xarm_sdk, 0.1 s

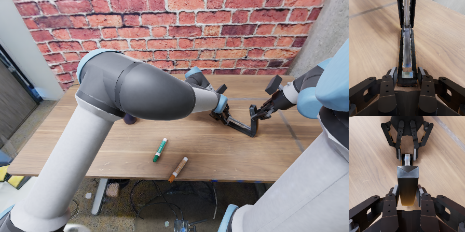R 526 -320 128, 25 34 -91, 81 -59 0, 29. L 594 -227 24, -45 -63 -64, -81 59 -1, 35. Camera 39 24 639, 68 2 -73, 2 -100 -1
right.set_servo_cartesian([526.2, -319.7, 128.0, 179.9, -25.1, 54.2])
right.set_gripper_position(289)
left.set_servo_cartesian([593.6, -226.7, 24.4, -178.9, -50.4, -127.0])
left.set_gripper_position(350)

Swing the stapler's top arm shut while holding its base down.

right.set_servo_cartesian([537.1, -306.0, 113.4, 180.4, -25.0, 53.9])
right.set_gripper_position(4)
left.set_servo_cartesian([592.9, -226.3, 21.2, -179.7, -50.3, -126.4])
left.set_gripper_position(2)
